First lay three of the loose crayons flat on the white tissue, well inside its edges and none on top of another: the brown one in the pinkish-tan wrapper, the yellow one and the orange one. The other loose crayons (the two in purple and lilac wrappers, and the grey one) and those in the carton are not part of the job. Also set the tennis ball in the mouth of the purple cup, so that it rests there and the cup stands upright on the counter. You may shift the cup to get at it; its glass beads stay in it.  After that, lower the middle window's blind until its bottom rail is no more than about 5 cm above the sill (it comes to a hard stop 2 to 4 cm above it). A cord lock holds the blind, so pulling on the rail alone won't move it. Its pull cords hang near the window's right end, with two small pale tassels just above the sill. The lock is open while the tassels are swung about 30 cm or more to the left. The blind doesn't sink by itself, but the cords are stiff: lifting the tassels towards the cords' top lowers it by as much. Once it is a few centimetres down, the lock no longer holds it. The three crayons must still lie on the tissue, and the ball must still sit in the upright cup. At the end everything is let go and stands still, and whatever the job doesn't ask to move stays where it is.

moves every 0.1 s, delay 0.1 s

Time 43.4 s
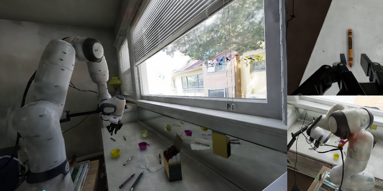C503 R429588486466588535574502567032e432446391

R505507502500501497500
R503506502
R501505501
R501503501
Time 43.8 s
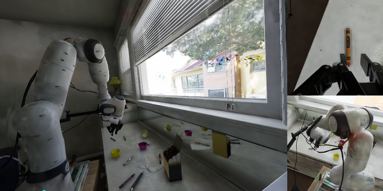C503 R430589486468588535574500567032e433446391

hold
hold
hold
hold
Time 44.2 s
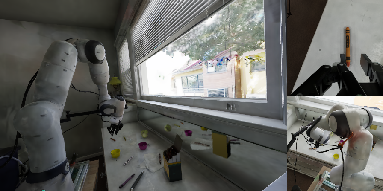C503 R430590486469588535574499567032e434447392

hold
hold
hold
hold
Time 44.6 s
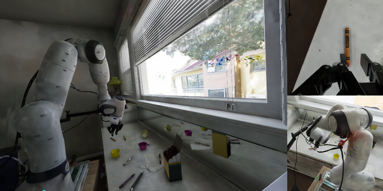C503 R430590487469588535575500567032e434447393

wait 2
R493508507
R485517515
R480527522
R477536526
R483534521
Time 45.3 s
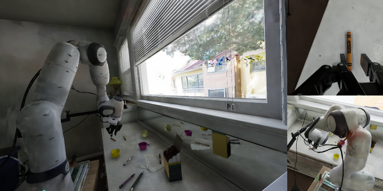C503 R427593489470589535574499567032e435449396

R490529516
R497519511
R501511508
R502505506
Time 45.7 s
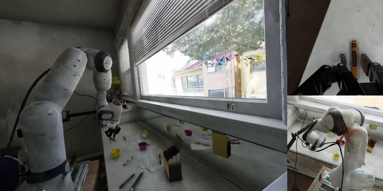C503 R423600493469589534574500567032e438455402

R501503504
R500502503
R500502502
R500503502500499500468
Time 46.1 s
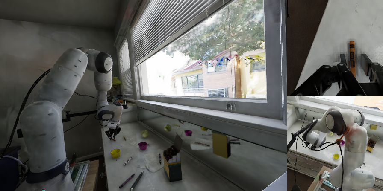C503 R423601494469589535575500566032e439456403

R500502501500499500468
R500502501500499500471
R500501500500500500481
R500500500500500500491
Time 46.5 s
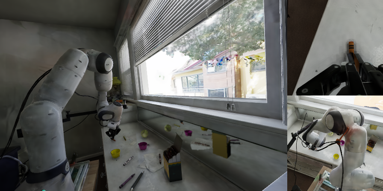C503 R423601494469589535575500567008e439457404

R500500500500500500493
R500500500500500500493
R503488497500501500493
R506475494500503500493
R522462478500508500493
R537450461500514501493
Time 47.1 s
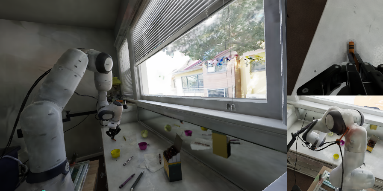C503 R423601495469588535575499567007e439456403

R552456440499517501493
R561466426499518500493
R564479418498518500493
R561487418498517500493
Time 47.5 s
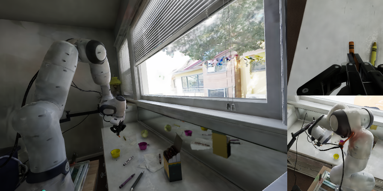C503 R438590486476588541585499553007e435447392

R559490421499517501492
R558491424500517501493
R559491426500518501493
R560491427500518500493
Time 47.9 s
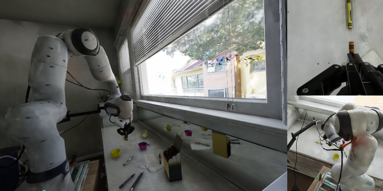C503 R462589462485588544594499534007e432442381

R559491429500518500493
R558491430501518501492
R558491431501518501492
R558492432501518501493
